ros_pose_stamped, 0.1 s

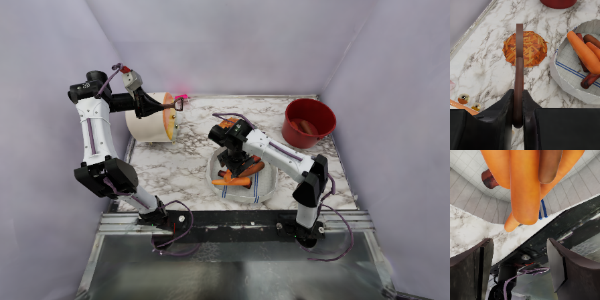R 185 18 168, 7 -4 -100, -73 -68 -3, 61. L 344 289 352, 48 -84 -26, -87 -49 -2, 10. Camera -110 16 853, 49 3 -87, 7 -100 0
right_pose: {position: {x: 0.1853, y: 0.0177, z: 0.1682}, orientation: {x: 0.916, y: -0.400, z: 0.041, w: 0.002}}
right_gripper: {position: 0.0606}
left_pose: {position: {x: 0.3440, y: 0.2893, z: 0.3523}, orientation: {x: 0.683, y: -0.405, z: 0.528, w: 0.301}}
left_gripper: {position: 0.0098}

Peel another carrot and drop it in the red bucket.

right_pose: {position: {x: 0.1817, y: 0.0107, z: 0.1661}, orientation: {x: 0.916, y: -0.398, z: 0.047, w: 0.024}}
right_gripper: {position: 0.0616}
left_pose: {position: {x: 0.3439, y: 0.2895, z: 0.3524}, orientation: {x: 0.683, y: -0.405, z: 0.528, w: 0.300}}
left_gripper: {position: 0.0000}
